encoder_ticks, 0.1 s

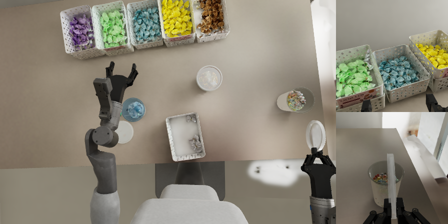R joints -79 4 32 -122 30 -26 22, 185 -397 195, 97 -4 -22, -3 -100 8, 7. L joints 20 11 -1 -121 -12 26 -3, 470 227 191, 96 -13 -27, -13 -99 2, 72. Camera 296 -3 860, 2 11 -99, 0 -99 -11
1148,2096,2407,663,2390,1748,2294,7,2280,2173,2033,675,1915,2340,2010,72

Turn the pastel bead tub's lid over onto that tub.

1197,2112,2416,658,2266,1765,2241,0,2280,2173,2033,675,1915,2340,2010,72
